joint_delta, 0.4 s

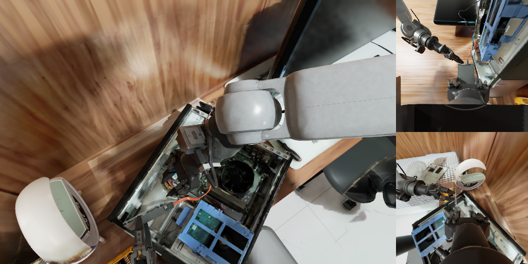R joints 52 68 -99 84 91 -28 -30, 539 78 204, 8 52 -85, 98 -19 -3, 34. L joints 149 34 -61 -117 -10 34 -58, 506 164 187, 91 -40 -9, -8 2 -100, 70. Camera 396 90 809, 34 -23 -91, -55 -83 1

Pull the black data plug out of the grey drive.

R510513470542520534510501 L500500500500500500500459
